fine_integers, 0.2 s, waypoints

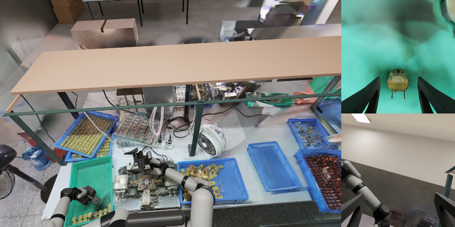R 342 185 389, -34 75 57, 93 19 30, 89. L 272 495 28, -1 -2 -100, -87 49 0, 47. Camera -124 -57 1288, 67 -1 -74, -4 -100 -3
34247,18515,38912,-3988,-9792,-13944,8933,27155,49461,2770,15848,-26950,189,4710

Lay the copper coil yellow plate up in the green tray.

34254,18511,38917,-4006,-9796,-13935,8957,27141,49458,2756,15848,-26950,189,5046
